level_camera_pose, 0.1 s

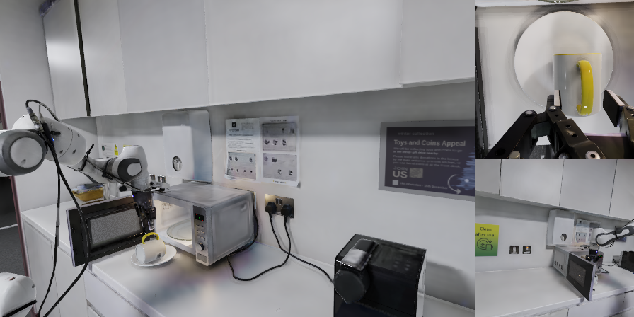R -390 424 1096, 8 100 6, 74 -2 -68, 50. Camera 580, 0 14 99, 100 4 0
R402606524508600506574498432050

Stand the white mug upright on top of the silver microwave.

R403610523504600506574501433034
